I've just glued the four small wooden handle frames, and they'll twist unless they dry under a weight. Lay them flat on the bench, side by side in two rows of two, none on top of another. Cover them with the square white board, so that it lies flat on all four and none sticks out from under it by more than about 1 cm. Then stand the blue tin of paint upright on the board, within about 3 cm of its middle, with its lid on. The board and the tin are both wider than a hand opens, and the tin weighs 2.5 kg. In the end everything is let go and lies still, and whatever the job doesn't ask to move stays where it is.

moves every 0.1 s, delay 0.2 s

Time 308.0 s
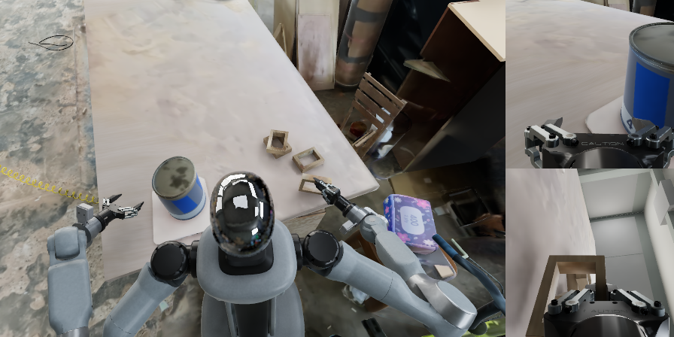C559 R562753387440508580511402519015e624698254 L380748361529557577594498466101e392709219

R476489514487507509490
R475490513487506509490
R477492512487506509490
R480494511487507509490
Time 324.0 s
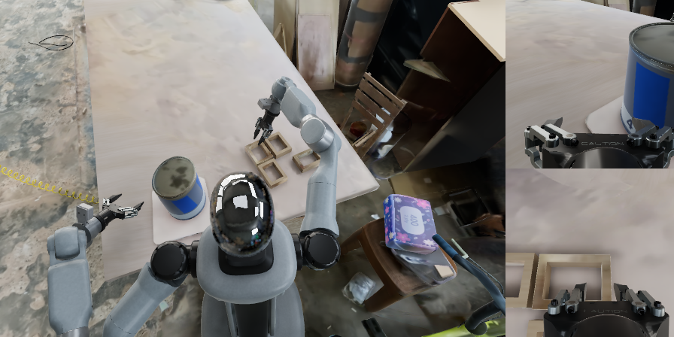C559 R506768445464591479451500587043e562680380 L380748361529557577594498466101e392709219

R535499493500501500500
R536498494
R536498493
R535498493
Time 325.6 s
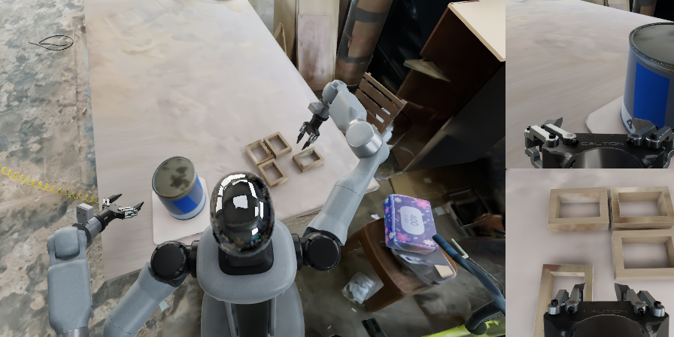C559 R556766434464591479453502588043e590672367 L380748361529557577594498466101e392709219

R510499500
R510499499
R509499499
R508499500
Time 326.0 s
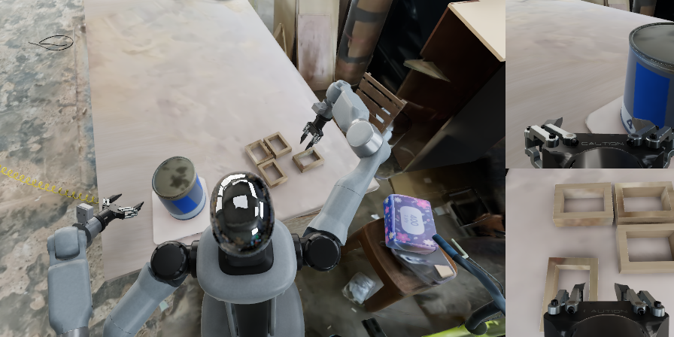C559 R560766434465591479453502588043e591671366 L380748361529557577594498466101e392709219

R507499500
R507500500500501500500
R507500499e499495498
R506500499e498495499
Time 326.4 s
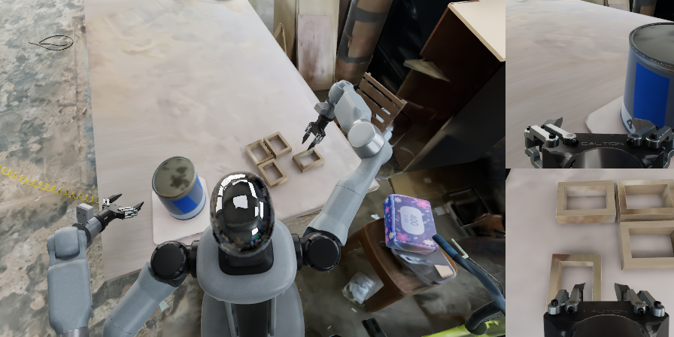C559 R562766434464591479453502588043e591670366 L380748361529557577594498466101e392709219

R504499501
R500499501
hold
hold
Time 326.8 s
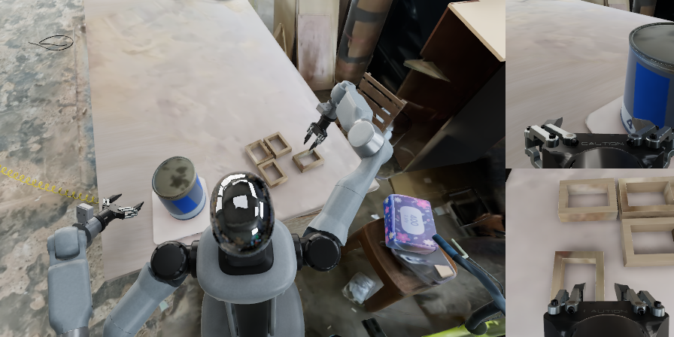C559 R563766433464591479454502589043e591670366 L380748361529557577594498466101e392709219

hold
R498509498
R496519496
R495525493
R495526493
R496522495
R496520495
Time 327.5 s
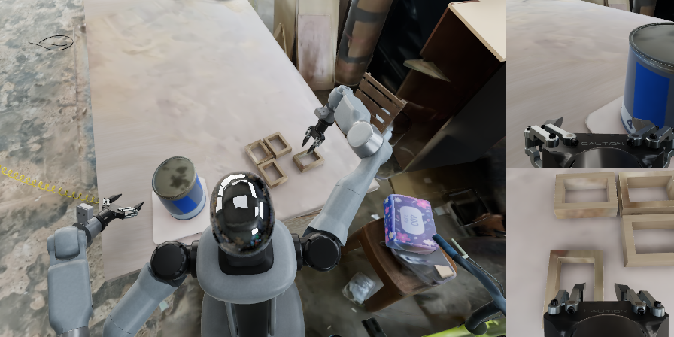C559 R561774433464591480454501589043e591672367 L380748361529557577594498466101e392709219

R497512497500500500460
R499505497500500500460
R500501499500500500467
R500500499500500500486
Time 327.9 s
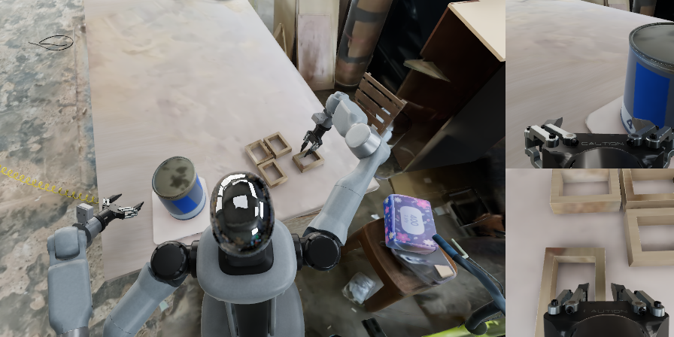C559 R560778432464591480454501589015e591673367 L380748361529557577594498466101e392709219

R501501499500500500486
R501500500500500500486
R501500500
hold
R500492500
R500484500
R499482501500509500490
R498486501500517500490
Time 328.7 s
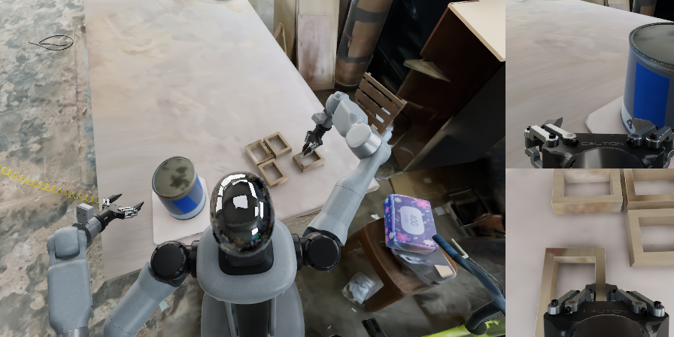C559 R560776431465591480454502589015e592671366 L380748361529557577594498466101e392709219

R499491499500519500490
R498493498500518500490
R497494496500518500490
R496494495500518500490
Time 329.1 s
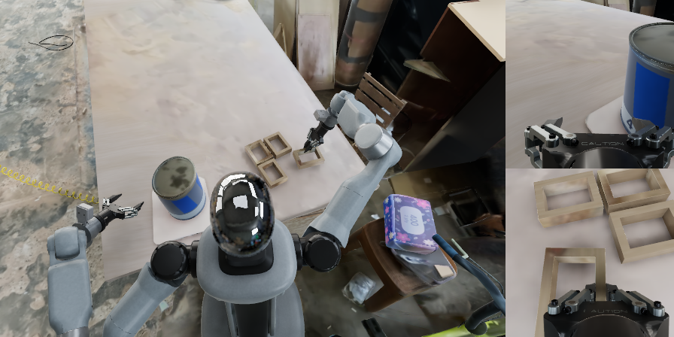C559 R560772433461592490479501598015e597666360 L380748361529557577594498466101e392709219

R495495493500518500490
R494495492500518500490
R493496490500518501490
R492496489500518501490
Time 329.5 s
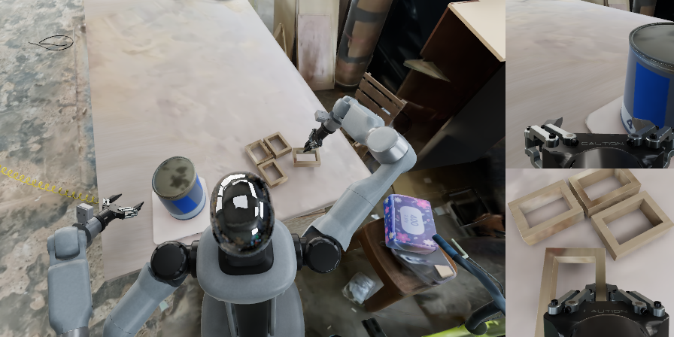C559 R559770432461592502507501600015e603661352 L380748361529557577594498466101e392709219

R491498487500518500490
R490498486500518500490
R490498486500518500490
R491499487500518500490
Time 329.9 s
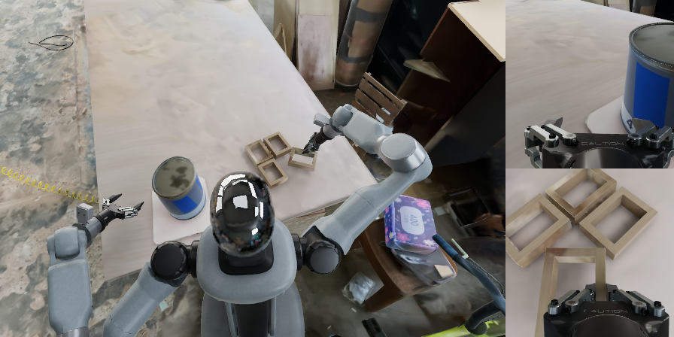C559 R557769429463592513534500594015e609658343 L380748361529557577594498466101e392709219

R491500489500517501490
R493501490499517501490
R494501492499518500490
R493500495500518500490e498489494
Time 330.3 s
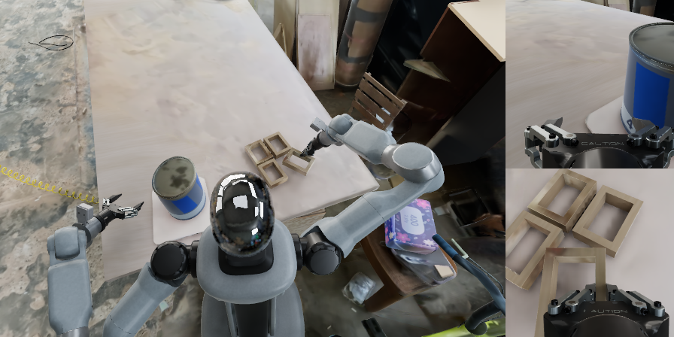C559 R556770425469592523561501579015e613656336 L380748361529557577594498466101e392709219

R493502496501517500490e492485497
R498504497501517499490
R498508497500517499490
R497509498499516500490e487488508
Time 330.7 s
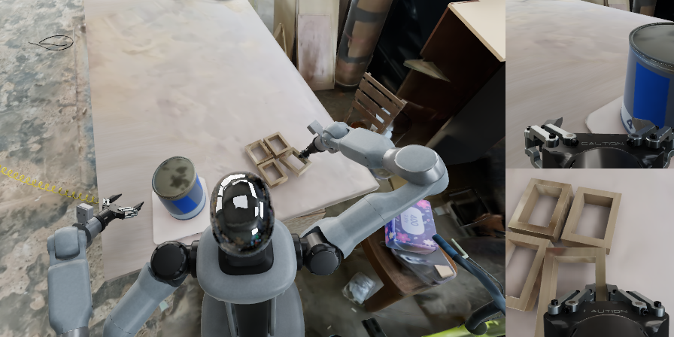C559 R554771425476592531578500562015e613654335 L380748361529557577594498466101e392709219

R496506499499509500490e482481509
R500505499
R500505501
R499506501e487490507
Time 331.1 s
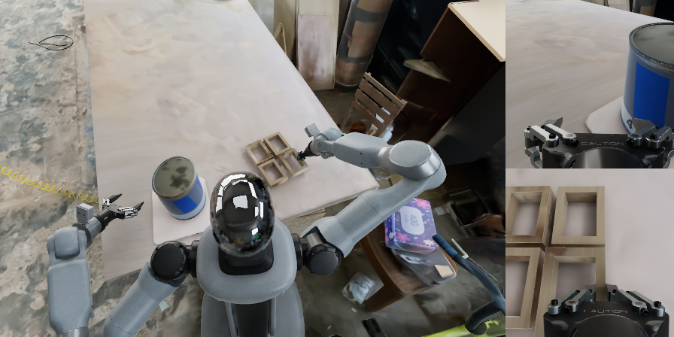C559 R554773425481592534587500550015e609651337 L380748361529557577594498466101e392709219

R499506501e484487508
R501504501
R501504502
R500504502
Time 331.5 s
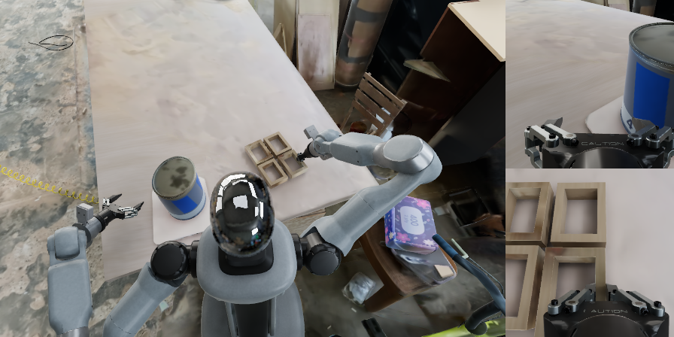C559 R553776425481592533587500550015e605648339 L380748361529557577594498466101e392709219

R500502502e491494504
R500500502e491493503
R500499502
R500499502
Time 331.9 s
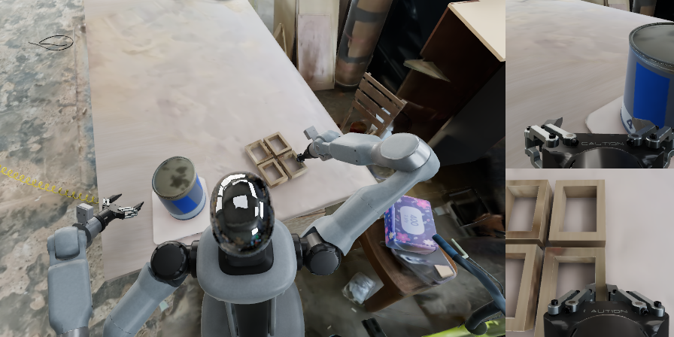C559 R553777425481592533586500550015e604648340 L380748361529557577594498466101e392709219

R500499502
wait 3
R498501502501499500490 L504495502501506505500
R497504504 L508490504502512511500
R498504502501499500517 L508488505503515513500
R499501501501499500517 L508488505503515513500e487484508
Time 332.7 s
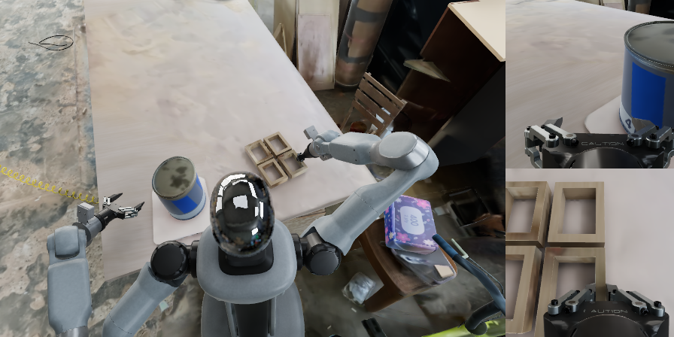C559 R553778426481592534586499550015e603647341 L382746362531558575591505458101e391708220

R499500500500500500515e493494502 L507488505502514513500e487485509
R500500499500500500505e492493502 L508488504502514513500
R502489497 L508488505503515513500
R504479495500498500500 L508488505503515513500
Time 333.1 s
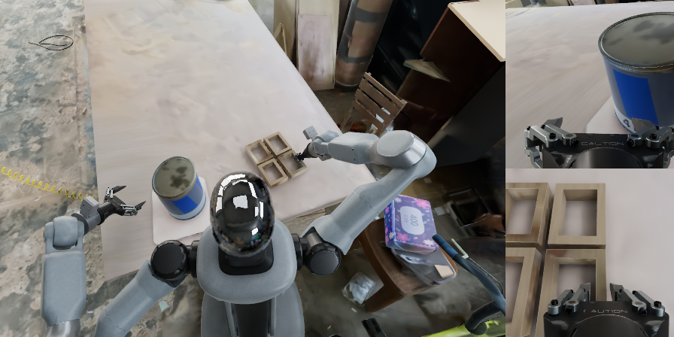C559 R552778427480592535586499551030e602646341 L386741364536561571577523441101e386704224

R499474495503492499540 L508488505502515513500
R497476494505486498540 L508487505502514513500
R484479489506484498540 L507488505503514512500
R475481489506485498540e493485489 L507489505503514512500
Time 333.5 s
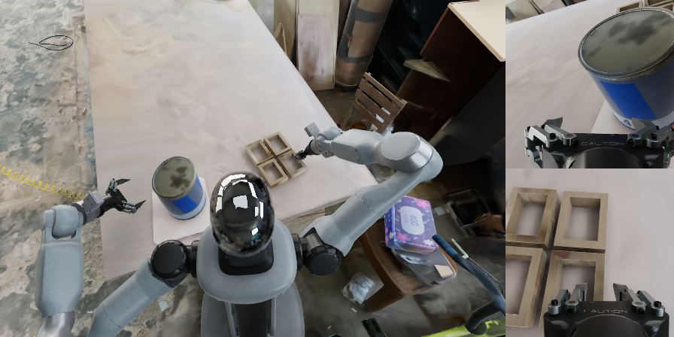C559 R552769425478591536580495560059e602642336 L390736366539565565557538427101e381702229

R477488489503490499531e491488495 L504492503501509508500
R477489490504489499519 L505491504502509508500
R471487489505484498506 L506490504502512511500
R477490490503489499500 L505492504502509508500
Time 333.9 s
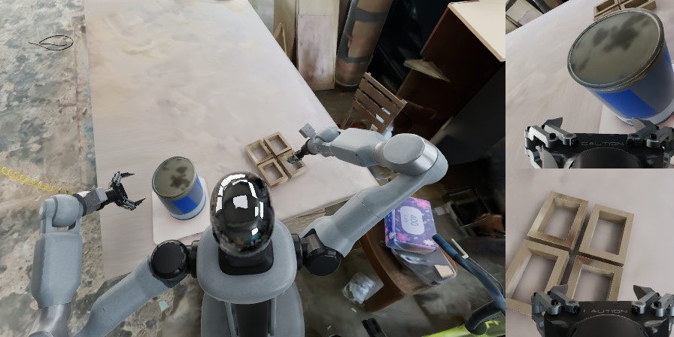C559 R544763422474589539568489572100e600638333 L393732367540568561539547421101e376702234

R478490491504489499500 L505492504502509508500
R473488489506485498500 L506491503502512510500
R478491491504489499500 L505491504502508507500e493491509
R477491490503489499500e499498498 L504491504502508508500e494490508
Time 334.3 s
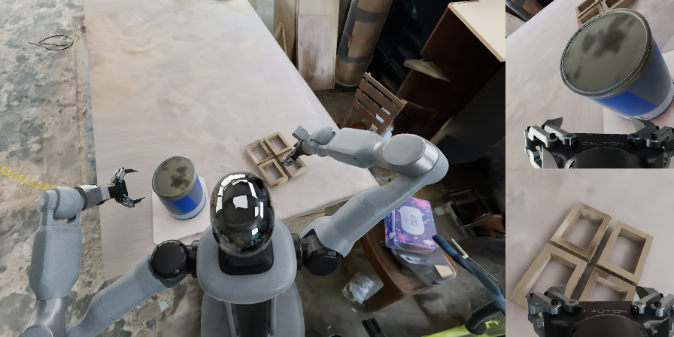C559 R534758419469587539552481583101e599636331 L396729368540572556518554418101e373701238

R472488488505485498500 L506490503502512511500
R477491490503489499500 L505492504502509508500
R478491490504489499500 L504492504502509508500
R473488489505485498500 L506490504502512511500
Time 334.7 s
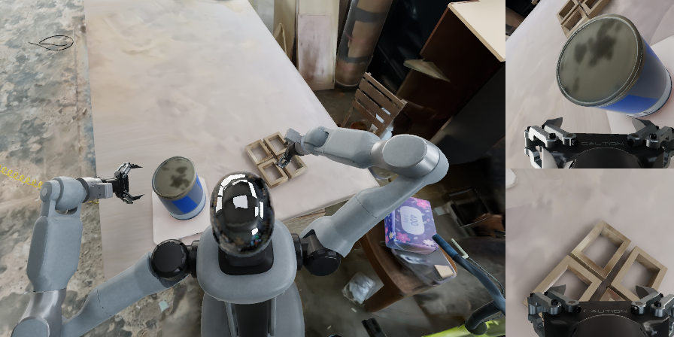C559 R525754416464585539538475589101e598634330 L398726370539575553502557418101e370698243

R478491490503489498500 L506491504502509507500e494490510
R478491491504489498500 L505491504502509507500e495489509
R472489488505485498500e496497501 L505490503502511511500
R478491490504488499500e498499501 L505492504502508508500
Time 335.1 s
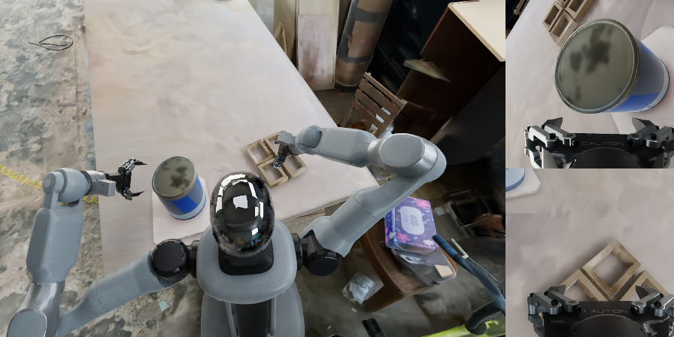C559 R517750413461584538523468592101e595633330 L400723371537578550483558420101e367697248

R478491491504489499500 L506492504502509508500
R473490488505485498500 L507491504502513511500
R478492490503489498500 L506491504502509507500
R479492490503489498500 L501495502501502502500
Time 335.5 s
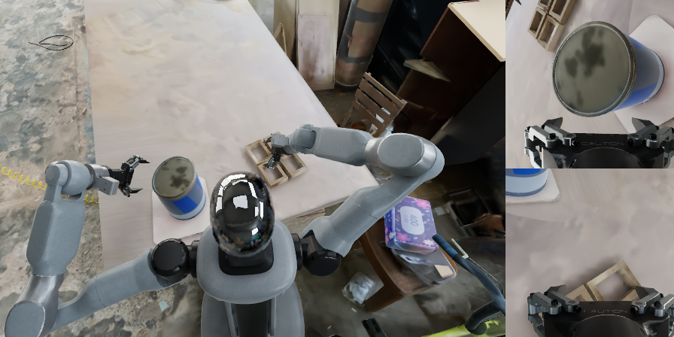C559 R506745410455582536503461592101e594631331 L404719372533582546463557427101e364696253

R473488488505485498500e493497503 L499498500
R479490492504489499500e496499503
R479491492504489499500
R474490489505485497500
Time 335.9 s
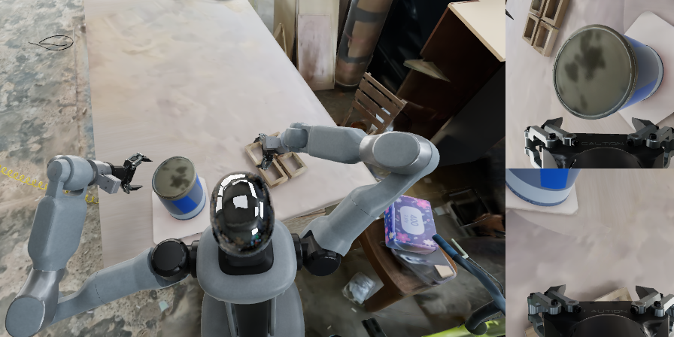C559 R498741407452581534488456589101e590630332 L404718372533582546460557428101e363696257

R479492492503489498500
R479491493504489498500
R474489490505485498500
R479491491504489498500e493499505
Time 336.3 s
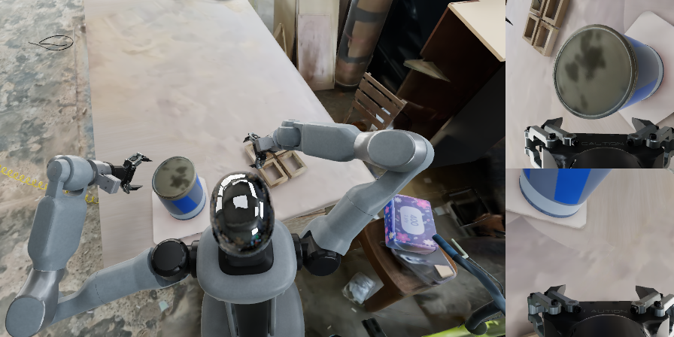C559 R488736403448580530469450581101e587628333 L404718373533582547460557428101e363696257

R480492493504490498500e494500506
R473490489505485498500
R479492492503489498500
R480492493503489498500
